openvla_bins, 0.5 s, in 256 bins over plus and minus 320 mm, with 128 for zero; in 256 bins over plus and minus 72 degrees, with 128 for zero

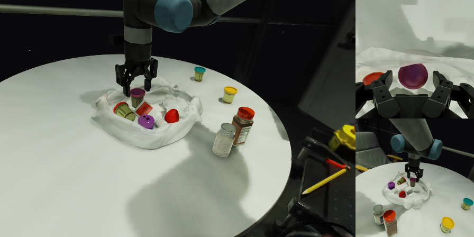R -129 -91 664, -12 81 57, 71 -33 62, 67. Camera 383, 12 -81 -57

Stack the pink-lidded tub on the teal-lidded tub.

129 128 127 128 128 129 41
